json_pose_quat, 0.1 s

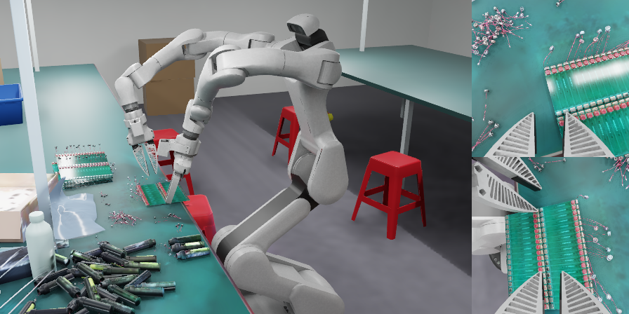R 337 -256 82, -19 29 -94, 96 -12 -23, 21. L 306 -104 35, 32 -9 -94, -27 -96 0, 38. Base. Camera 692 1630 830, -33 -88 -34, -94 35 0
{"right": {"position": [0.337, -0.256, 0.082], "rotation": [0.174, -0.749, -0.639, -0.021], "gripper": 0.021}, "left": {"position": [0.306, -0.104, 0.035], "rotation": [0.022, 0.977, -0.134, 0.166], "gripper": 0.038}, "base": [0.000, 0.000, 0.000]}

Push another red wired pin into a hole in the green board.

{"right": {"position": [0.318, -0.272, 0.076], "rotation": [0.129, -0.725, -0.677, 0.006], "gripper": 0.022}}
